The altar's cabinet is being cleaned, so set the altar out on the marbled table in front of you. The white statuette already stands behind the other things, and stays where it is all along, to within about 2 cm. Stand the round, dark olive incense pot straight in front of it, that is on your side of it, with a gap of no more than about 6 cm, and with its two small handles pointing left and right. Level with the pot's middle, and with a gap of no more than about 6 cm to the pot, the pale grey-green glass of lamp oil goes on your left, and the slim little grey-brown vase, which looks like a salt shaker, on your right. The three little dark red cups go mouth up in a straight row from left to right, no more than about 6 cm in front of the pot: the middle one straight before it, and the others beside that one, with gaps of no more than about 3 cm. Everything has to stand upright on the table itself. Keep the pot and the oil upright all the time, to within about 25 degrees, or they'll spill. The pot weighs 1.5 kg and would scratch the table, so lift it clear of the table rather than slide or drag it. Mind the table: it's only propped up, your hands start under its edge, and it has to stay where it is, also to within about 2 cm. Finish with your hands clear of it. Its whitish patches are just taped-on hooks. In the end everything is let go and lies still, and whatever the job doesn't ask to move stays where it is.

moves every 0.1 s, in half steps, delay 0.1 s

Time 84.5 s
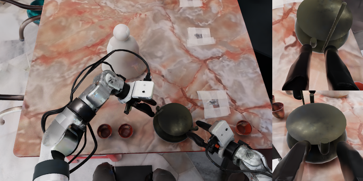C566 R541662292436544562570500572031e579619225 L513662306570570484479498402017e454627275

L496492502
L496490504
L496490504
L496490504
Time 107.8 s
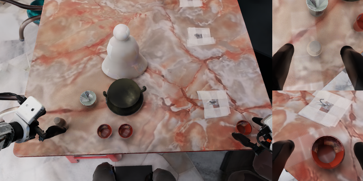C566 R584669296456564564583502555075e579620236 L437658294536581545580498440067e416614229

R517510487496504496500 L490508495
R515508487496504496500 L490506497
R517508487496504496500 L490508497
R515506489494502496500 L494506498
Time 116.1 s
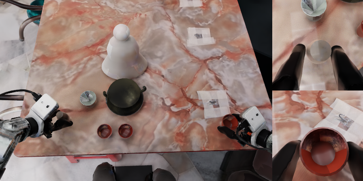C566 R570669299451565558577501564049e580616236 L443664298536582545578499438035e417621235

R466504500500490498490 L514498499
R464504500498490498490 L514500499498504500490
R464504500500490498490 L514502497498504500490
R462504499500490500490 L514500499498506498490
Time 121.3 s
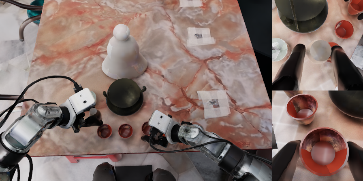C566 R506675293431567529540501592049e571631252 L469655298550582530552499415035e422621252

R484502497 L508502501500502500490
R486502499 L510500501
R488504497 L510498503500504500490e502488506
R488506497 L510498501e502488506
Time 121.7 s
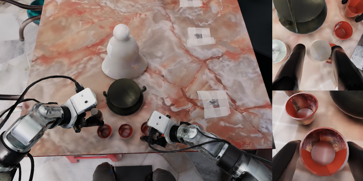C566 R506676293431567529540501592049e571632252 L470655298549582529552500414035e422621253

R488506497 L512502499
R486504497 L510504499498504500490
R488506497 L510502499
R488502497 L506500500
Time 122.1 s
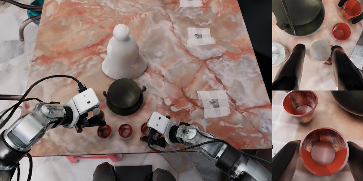C566 R506677293431566529540501592049e570633252 L472655298550582528550499413035e422620253

R488500497 L506500500
R490500495
R490500495
R490500495
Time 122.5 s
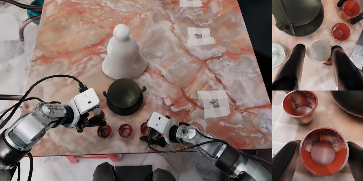C566 R505677293431566530540501592049e570633252 L472655298550582528550499413035e422620254

R490500495
R492500495
R496500498
R496500498
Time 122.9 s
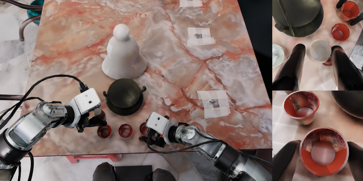C566 R504677293430565529539500592049e570634252 L472655298550582527549499413035e422620254

hold
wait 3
R500500498498500500528
R500500498500500500528
R498496502500500500520
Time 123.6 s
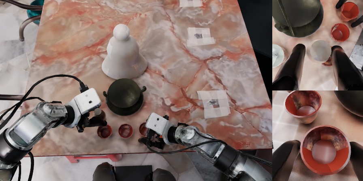C566 R505678292431567528538501593072e570634252 L472655298550582527549499413035e423620254

R498494504
R500496504
hold
hold
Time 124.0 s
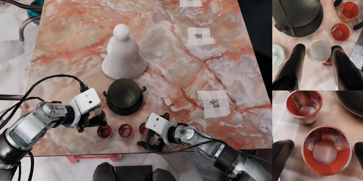C566 R504678292431566528538501593075e570634253 L472655298550582527549499413035e423620255

L512500499500504500490
L524500500500506500490
L530500498500508500490
L524502498500506500490
R504494500 L524502498500506500490
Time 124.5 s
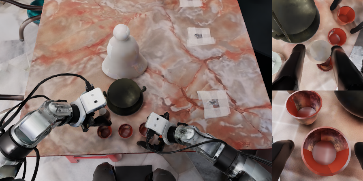C566 R504678292430566528538501593075e570633252 L477655298552582526546499411035e425621258

R506490498 L528502498500506500490
R506486496 L532502498500508500490
R506486494 L530502498500508502490e513492519
R508486495 L530502498500506502490e513488519
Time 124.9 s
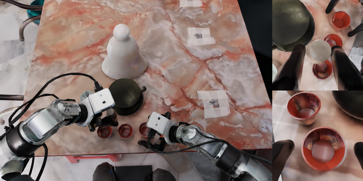C566 R505675292431566528538500593075e571632252 L482655298553582524541500409035e428621261

R508488495 L530504496498506500490
R508486495 L532506498498506498490
R510486495500502502500 L532504502
R510484495 L532502504500504500490
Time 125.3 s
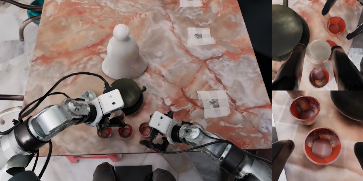C566 R507673292431566529538500592075e572630251 L489655298554581522537500407035e431621265

R510484495 L530502504
R510482497 L530502504
R512484495 L530504504498502500490e517486517
R510484495 L530502504e517482515
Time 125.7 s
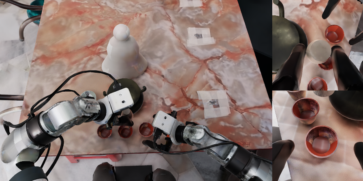C566 R509669292431566530539499592075e574627250 L494655299554582521536500407035e435621268

R508486495 L526504502498504500490
R512488499500504502500 L528506504498502500490
R518490501500506504500 L525504512500498500490
R522488503500506504500 L529504516
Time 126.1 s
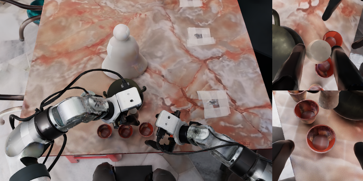C566 R511667291431565531540500591075e576625248 L499656300554582519535499406035e439620271

R522486505502506504500 L527504516500494500490
R524488506502506504500 L527504518
R524488506502506504500 L525504518500494500490e521490511
R524488508502506504500 L527504520e521488511
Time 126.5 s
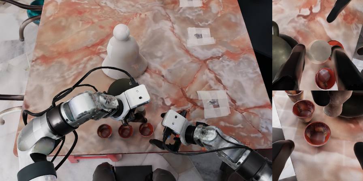C566 R515665292430563533543500590075e577622245 L504657303553582521538499407035e444621273

R522490507502506504500 L525504514
R526492508502508504500 L525506512500494498490
R529492510502510504500 L523504518502490500490
R533490512502512504500 L527504516502490498490
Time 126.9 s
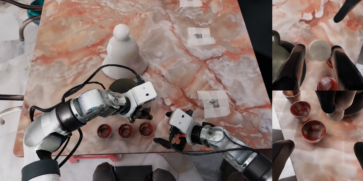C566 R519663292430561536546500589075e578619243 L508659305552582523541499409035e448620275

R535490512504512506500 L525504518500490498490
R535490512504512506500 L525502520500490498490
R535488512504510506500 L525504520500490498490
R535486514504510504500 L525502520502488498490
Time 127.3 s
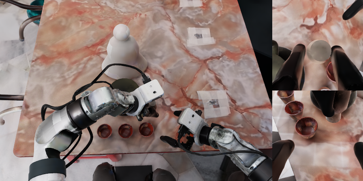C566 R524661294430558541551501586075e579616240 L513661308551583525546498411035e453621276

R533490512504510504500 L523500518502490500490
R533490510504510504500 L521500515502490498490e520494505
R535490510504512504500 L519500515502488498490
R537490512504512504500 L519504513502488498490
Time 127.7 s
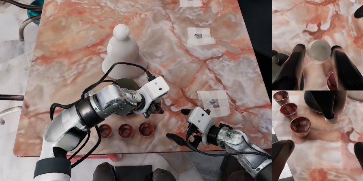C566 R529660295431556546556501583075e580614238 L516662311548582529553499415035e458622277

R537490512504512506500 L519504513500488500490
R539490513504512504500 L519502515500488498490
R539490511506512504500 L519500515500488498490
R535490510506510504500 L519498513502488498490
